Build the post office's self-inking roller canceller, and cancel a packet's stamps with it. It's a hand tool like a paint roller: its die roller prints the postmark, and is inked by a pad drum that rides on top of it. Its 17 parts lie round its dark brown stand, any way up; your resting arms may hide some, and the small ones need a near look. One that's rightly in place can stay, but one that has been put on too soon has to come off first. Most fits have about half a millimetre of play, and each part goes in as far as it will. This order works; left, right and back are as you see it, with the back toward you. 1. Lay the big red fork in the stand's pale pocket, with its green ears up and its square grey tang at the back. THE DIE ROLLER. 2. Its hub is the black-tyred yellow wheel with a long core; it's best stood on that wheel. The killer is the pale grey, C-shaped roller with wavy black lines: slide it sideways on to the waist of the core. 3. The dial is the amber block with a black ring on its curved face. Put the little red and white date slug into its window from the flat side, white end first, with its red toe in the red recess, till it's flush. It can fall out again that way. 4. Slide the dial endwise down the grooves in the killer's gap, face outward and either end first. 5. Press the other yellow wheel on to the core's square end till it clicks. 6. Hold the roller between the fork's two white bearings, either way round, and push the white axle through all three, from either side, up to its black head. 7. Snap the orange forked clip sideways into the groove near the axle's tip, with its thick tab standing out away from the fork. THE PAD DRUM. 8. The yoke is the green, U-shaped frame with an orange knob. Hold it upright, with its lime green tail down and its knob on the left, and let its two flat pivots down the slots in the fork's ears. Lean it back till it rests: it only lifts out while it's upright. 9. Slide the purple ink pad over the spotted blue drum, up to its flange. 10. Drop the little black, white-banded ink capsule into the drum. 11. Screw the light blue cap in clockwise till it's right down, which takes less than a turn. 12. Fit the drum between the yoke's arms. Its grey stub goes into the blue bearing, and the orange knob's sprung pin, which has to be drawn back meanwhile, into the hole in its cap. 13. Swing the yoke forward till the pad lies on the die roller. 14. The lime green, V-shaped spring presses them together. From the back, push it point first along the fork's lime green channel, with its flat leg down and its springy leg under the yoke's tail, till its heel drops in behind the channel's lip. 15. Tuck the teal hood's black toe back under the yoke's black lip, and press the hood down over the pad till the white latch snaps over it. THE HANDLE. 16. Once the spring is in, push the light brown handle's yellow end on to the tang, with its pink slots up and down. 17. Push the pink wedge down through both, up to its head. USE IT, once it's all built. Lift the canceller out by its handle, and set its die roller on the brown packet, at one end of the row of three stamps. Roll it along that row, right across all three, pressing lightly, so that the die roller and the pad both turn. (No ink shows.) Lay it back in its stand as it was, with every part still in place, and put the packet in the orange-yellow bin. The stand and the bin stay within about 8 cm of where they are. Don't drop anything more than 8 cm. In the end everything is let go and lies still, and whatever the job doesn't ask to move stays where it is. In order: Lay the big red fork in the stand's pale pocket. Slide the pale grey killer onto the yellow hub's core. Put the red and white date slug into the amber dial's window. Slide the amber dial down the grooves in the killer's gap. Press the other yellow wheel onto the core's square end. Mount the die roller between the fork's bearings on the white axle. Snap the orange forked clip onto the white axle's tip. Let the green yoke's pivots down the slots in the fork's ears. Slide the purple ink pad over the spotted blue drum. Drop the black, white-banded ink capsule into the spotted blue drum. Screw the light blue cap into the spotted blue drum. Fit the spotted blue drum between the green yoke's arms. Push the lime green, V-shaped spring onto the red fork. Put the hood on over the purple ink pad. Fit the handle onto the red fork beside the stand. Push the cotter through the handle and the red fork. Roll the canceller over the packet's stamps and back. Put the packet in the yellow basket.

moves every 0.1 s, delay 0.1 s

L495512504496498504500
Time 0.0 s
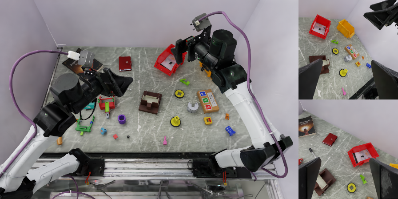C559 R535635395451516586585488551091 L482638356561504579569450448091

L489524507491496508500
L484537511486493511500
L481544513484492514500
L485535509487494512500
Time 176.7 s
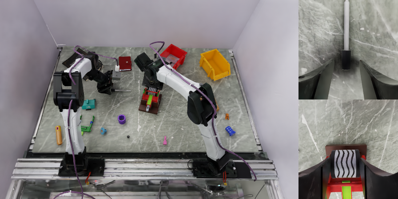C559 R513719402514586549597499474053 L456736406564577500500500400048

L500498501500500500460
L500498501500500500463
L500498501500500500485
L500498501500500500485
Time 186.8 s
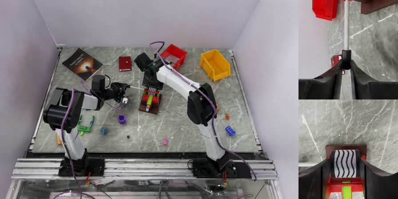C559 R513719402514586549597499474053 L479723405580536547488588454015

L500507494
L500507495
L500507495
L501507495
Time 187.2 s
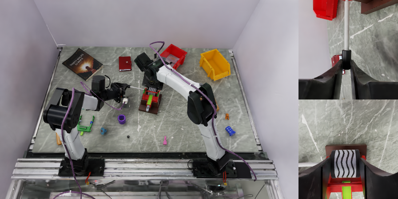C559 R513719402514586549597499474053 L479723404580536548488588455015

L500507495
L501505497
L501503498
L501503499
L501503499
L501502499
L501502499
L501502499
L501502499
L501502499
L501502499
L501502499
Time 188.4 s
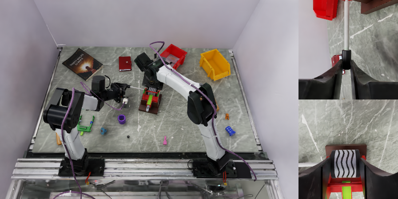C559 R513719402514586549597499474053 L478723404580536548488588454015

L501502499
L501502499
L501502499
L501502499
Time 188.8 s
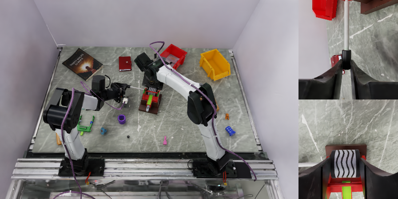C559 R513719402514586549597499474053 L479723404580536548488588454015

R500498501
R501497501
R501497501
R500497501
R500497500
R500497500
R500498500
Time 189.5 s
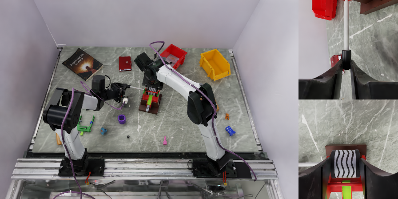C559 R513718402514586549597499474053 L478723404580536548488588453015

R500498500
hold
hold
hold
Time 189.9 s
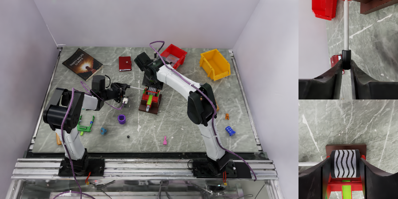C559 R513718402514586549597499474053 L479723404580537547488588453015

hold
L505500499
L508500498501500499490
L511500498
L514500497
L511500498502500500490
L507500499
L509500498
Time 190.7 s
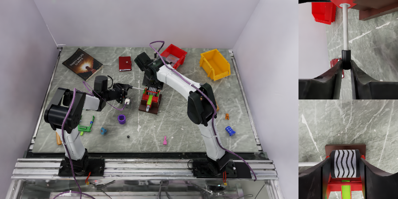C559 R514718402514586549597499475053 L481723403581537546487587453015

L511500498502499499490
L510500498
L510499497
L510499497
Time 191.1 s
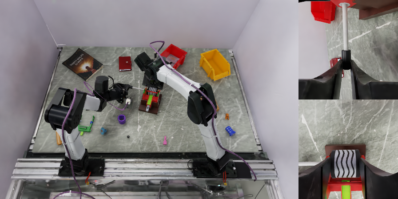C559 R514718402514586549597499475053 L482723404580537548487587453015

L510498497503501499490
L510498497503501499490
L509498497502502499490
L509498496502502499490
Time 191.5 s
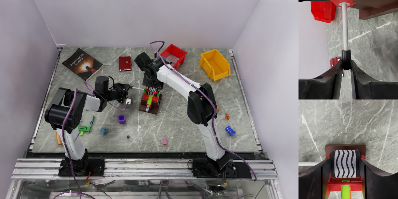C559 R514718402514586549597499475053 L482723404579537548487587453015

L510498496502502498490
L510498496502502498490
L509498497502502498490
L509498497502502499490
L509498496
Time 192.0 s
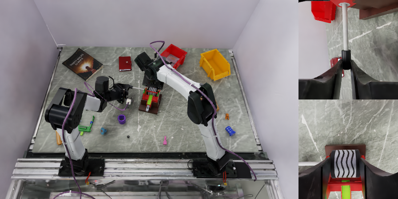C559 R514718402514586549597499474053 L482723404579537549487588454015

L509498496
L509497496502503500490
L509495495503504502490
L508495495503504502490
L509495495503504502490
L509495496503504501490
L509495495503504501490
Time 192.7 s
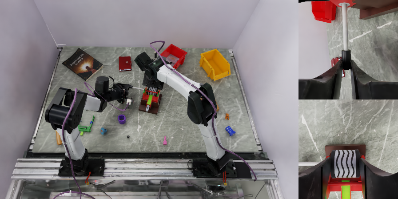C559 R514718402514586549597499474053 L482723404579537549487588455015

L509495495502504501490
L508495495502504501490
L509495495502504501490
L509495495502504501490
L509495495502504501490
L508495495502504501490
L508495495502504501490
L508495495502504501490
L509495495502504501490
L506496496502502501490
R499501501 L503498498502501502490
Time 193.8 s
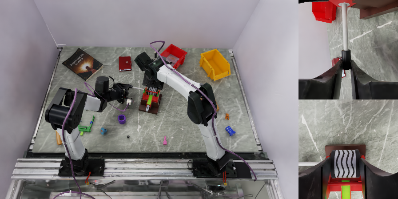C559 R514718402514586549597499474053 L482723404579537549486589456016

L502498498503501502490
L502498498502501502490
L502498498502501502490
L502498498502501502490
L502498498502501502490
L502498498502501502490
L502498498
L503499498
L504498497
L505499497
L506498497
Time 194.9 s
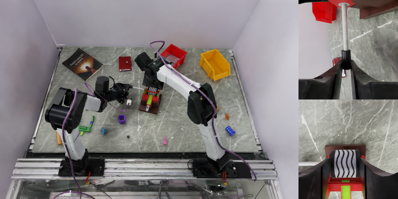C559 R514718402514586549597499475053 L483723403579537548485589457016

L501498499
L497499501
L496499501
L496499501
L496499501
L496499501
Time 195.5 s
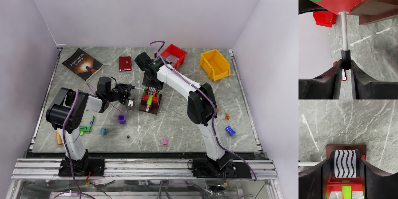C559 R513718402513586549597499475053 L485723403580537548484589458016

L496499501
L496499500
L496499500
L496500500
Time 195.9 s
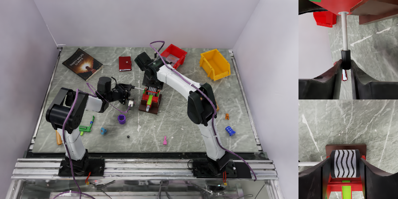C559 R513718402513586549597499475053 L485723403580537548483589458016

L497500500
L497500500
L497500500
L497500501
L498500501
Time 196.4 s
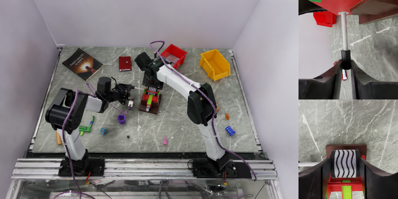C559 R513718402513586549597499475053 L484723403579538548483589458016

L498500501
L498500501
L498500501
L498500502
L498500501
L498500501
L499500501
L499500501
L502500501
L506500500
L509500499501500500490
L512500498
L515500498
L518500497502500499490
L520500497
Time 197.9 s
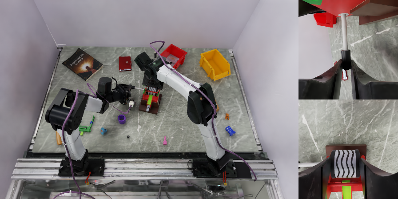C559 R514718402514586549597499475053 L486723402579538549483589459016

L521501496
L523502495501502499490
L526502494501503498490
L528501493501504498490
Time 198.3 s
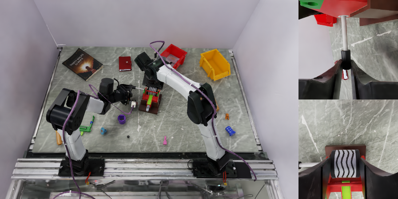C559 R514718402514586549597499474053 L486723403577538552483590460016

L529501492501505497490
L529501492501505497490
L531501491501506497490
L532501491501507497490
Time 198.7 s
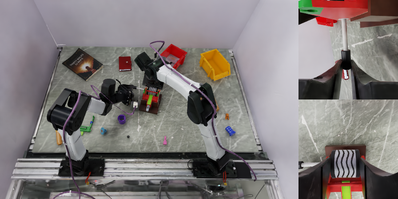C559 R514718402514586549597499474053 L487723403575538554483590460016

L532501491501507496490
L530501491500508496490
L529501491500508496490
L526501492500507496490
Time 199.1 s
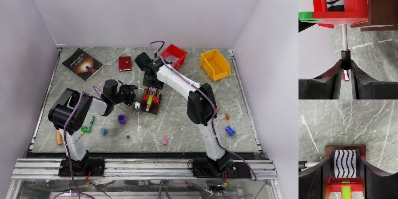C559 R514718402514586549597499474053 L489723402575538554483590461016

L525501492500507496490
L524501492500507496490
L523501492499507497490
L520501493499507497490
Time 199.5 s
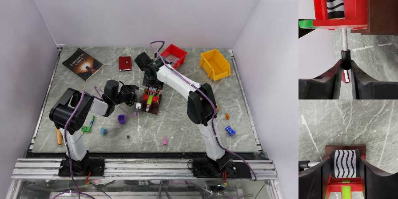C559 R514718402514586549597499474053 L492723401576536553483591462016

L513501495499505498490
L509500496499505498490
L505500497498503498490
L503500497498503499490
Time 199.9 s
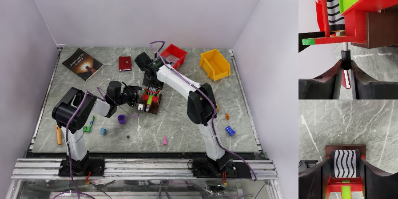C559 R514718402514586549597499474053 L495723401578535552483591463016

L503500497499503499490
L503499498
L502499498
L501500498
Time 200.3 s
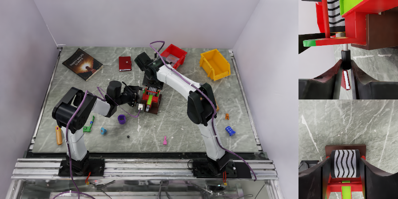C559 R514718402514586549597499474053 L496723401579535550483591462016

hold
hold
hold
hold
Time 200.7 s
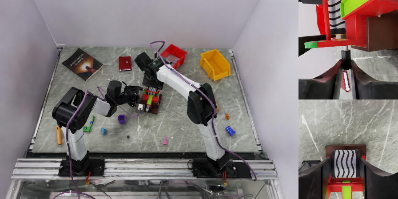C559 R514718402514586549597499474053 L496723400580535550483591462016

R500500500500499500514
R500499500500499500508
R500499500500499500508
R503501497
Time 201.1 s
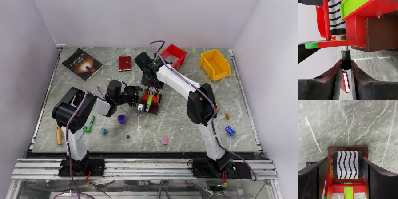C559 R513718404513585551597501474061 L496723400580535549484591462016

R504501496
R503501496
R503501496
R503501495
R503501496
R502501496
R502501496
R502501496
R501500497
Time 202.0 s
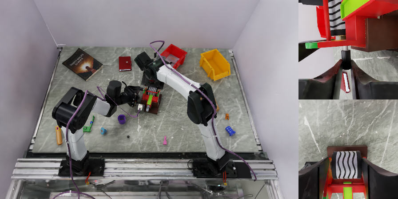C559 R513718403513586550597500475061 L496723400580535548483591462016

R501500498
hold
hold
hold
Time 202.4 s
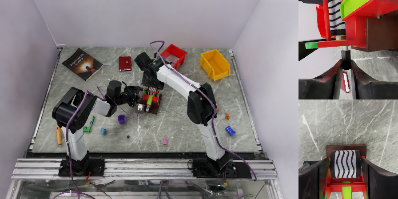C559 R513718402513586549597499475061 L496723400580535548483591462016

L502501500
L505501499
L507501499501499501490
L510501499502498501490
L512501498
L515502497502498501490
L512502498
L510502498
L507502499
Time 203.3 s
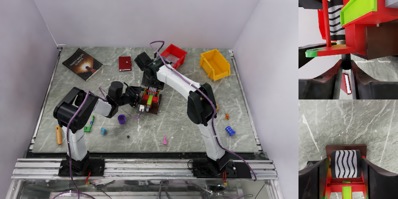C559 R513718402513586549597499475061 L498723399580534549483592464016

L506502499
L506502499
L506502499
L506502500
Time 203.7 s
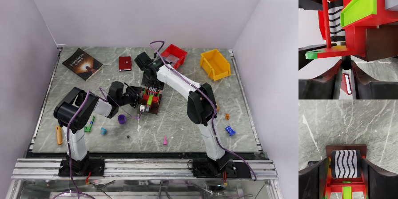C559 R513718402513586549597499475061 L499722399580534550483592465016

L504502500
L502502500
L502502500
L502502500
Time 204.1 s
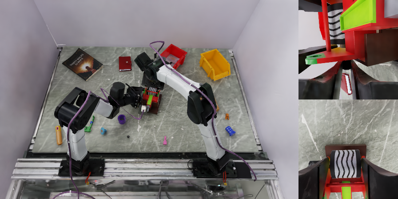C559 R514719402514586549597499475061 L499723399579534551483592465016

L502502500
L502502500
L502502500
L502502500
L502501500
L502502500
L502501500
L502501500
R499492497 L502501500
R498483494 L502501500
R498474491 L502501500
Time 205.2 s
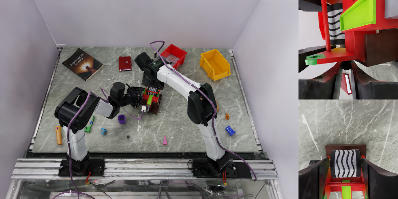C559 R514718402514586549597499475061 L499723399579534551483592465016

R497466490 L502502500
R504461487500500501500 L502501500
R512462483497499501500 L502501500
R527472481493499501483 L501501500
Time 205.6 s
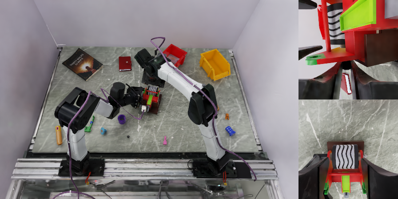C559 R514709400513586549597499476061 L499723399579534551483592465016

R538481483490499501483 L502501500
R545491486488498500487 L502501500
R551502487486498499500
R549508487485497499500
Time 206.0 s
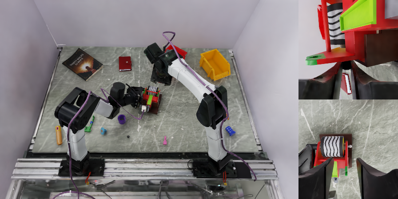C559 R526702397511589544597501475044 L499723399579534551483592464016

R546510485484495500500
R532508487488495500500
R532507487488495501500
R534507487488495501500
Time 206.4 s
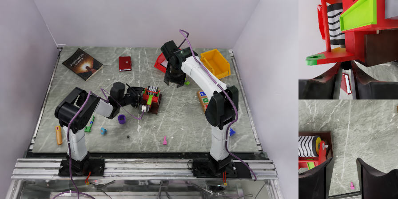C559 R540704394510594534597499476044 L499723399579534551483592464016

R540508486486495501500
R533507489488496501500
R535508488488496501500
R534510486487495501500
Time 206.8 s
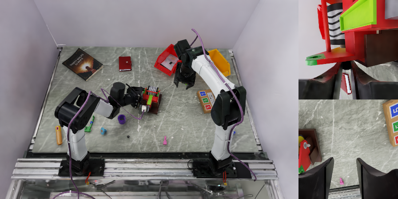C559 R551705393508596526597498477044 L499723399579534551483592464016

R539511484486495502500
R532508487488496501500
R534509487488496502500
R534509486488495502500
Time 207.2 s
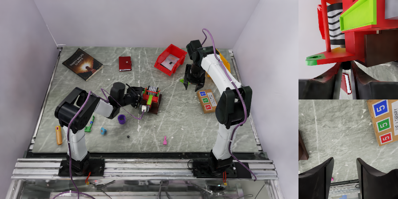C559 R563707391506598517598498479044 L499723399579534551483592464016

R538512484486495502500
R532510486487496502500
R533511486487496502500
R533514485485495502500
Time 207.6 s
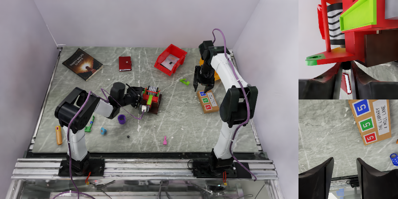C559 R575708388505599510598497481044 L499723399579534551483592464016

R537517485484494503500
R530517487485496502500
R532521488484496502500
R532522488484495503500
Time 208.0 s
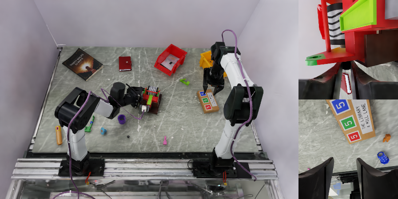C559 R586710386503600503598497482044 L499723399579534551483592464016

R536522488483495503500
R530518491486496503500
R532518490486497503500
R532518488485496503500
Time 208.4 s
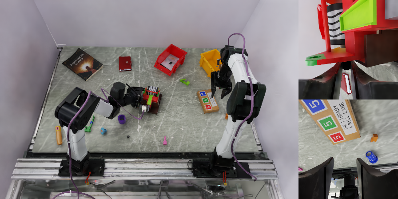C559 R596714383502600493599497485044 L499723399579534551483592464016

R536521487484495504500
R528519488486496503500
R528521486486497503500
R524519486487496502500
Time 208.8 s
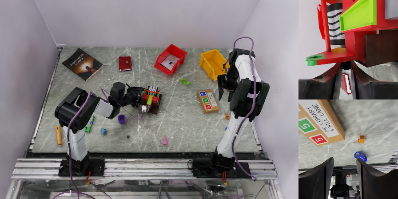C559 R606718381499599486599499486044 L499723399579534551483592464016

R523520487487496502500
R520523486487497502500
R517522486489498502500
R512520487490498501500
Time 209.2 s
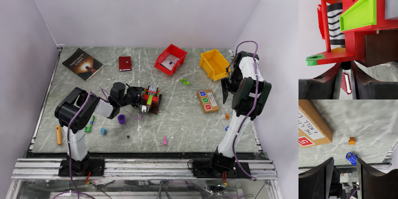C559 R612722378499598481599499489044 L499723399579534551483592464016

R507518488491498501500
R503520488491499501500
R501521488491499502500
R501522488492500502500
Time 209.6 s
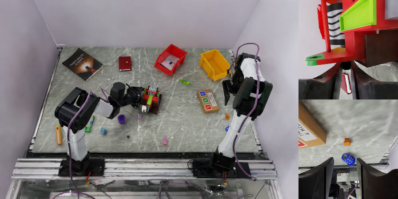C559 R613724377499598479600499490044 L499723399579534551483592464016

R501521488493500502500
R501521488493500501500
R501517490493500501500
R501513492494500501500
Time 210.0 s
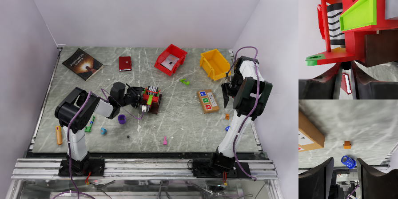C559 R613728375499597477600499491044 L499723399579534551483592464016

R501509493495500501500
R501509492494500501500
R501508492494500501500
R501507492494500501500
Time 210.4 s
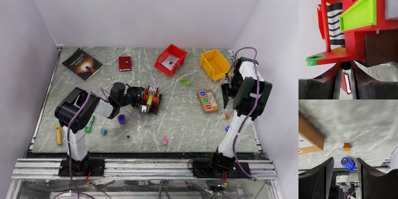C559 R613728376499598478600499491044 L499723399579534551483592464016

R500507492494501501500
R500507492494500501500
R499506493495500501500
R499503495496500501500
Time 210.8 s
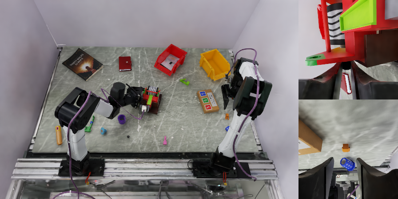C559 R614730374499597474600499491044 L499723399579534551483592464016

R499499497
R499498498
hold
hold
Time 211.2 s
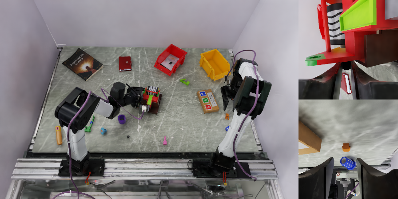C559 R613730373498596472600499491044 L499723399579534551483592464016

R500499502
R500500502
R500499502
R500500502
R500499502
R500500502
R500506499
R500511497
R500512496
R500513495
